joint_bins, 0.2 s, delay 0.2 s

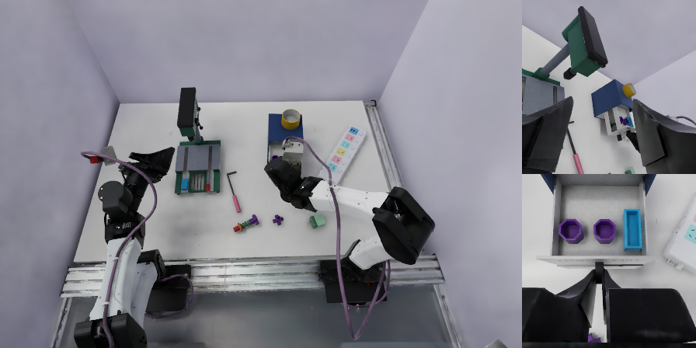R joints 48 83 45 -6 42 33, 310 -110 126, 86 -5 -50, -6 -100 0, 9. L joints 9 36 19 23 23 -53, 289 256 277, 96 -25 11, -24 -60 77, 76. Camera -184 -2 954, 51 -2 -86, -3 -100 1

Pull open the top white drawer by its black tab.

128 128 128 128 128 128 0 128 128 128 128 128 128 224
